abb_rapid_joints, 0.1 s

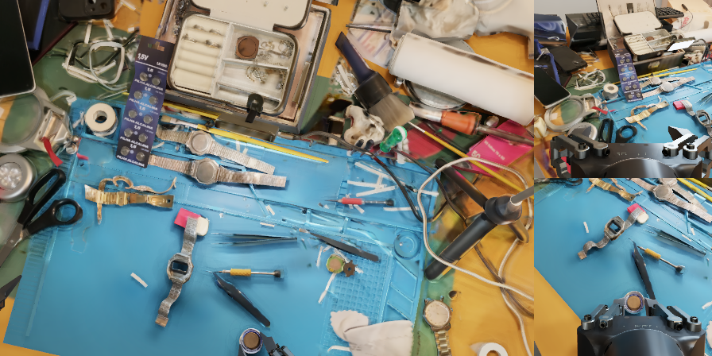R joints 18 48 -92 130 95 -19 47, 302 1 25, 33 40 -86, 77 -64 0, 27. L joints 108 -79 -73 -135 -14 34 45, 306 324 124, 79 -24 -57, -29 -96 0, 103. Camera 355 0 770, 21 7 -98, 34 -94 0
T_ROB_R: MoveAbsJ [17.6,48.1,-92.0,129.7,94.9,-19.0,46.8], vmax, fine, tool0;
T_ROB_R: g_MoveTo 27.4;
T_ROB_L: MoveAbsJ [108.1,-79.3,-72.7,-135.3,-13.7,34.2,45.0], vmax, fine, tool0;
T_ROB_L: g_MoveTo 103.2;

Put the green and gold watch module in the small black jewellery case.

T_ROB_R: g_MoveTo 33.3;
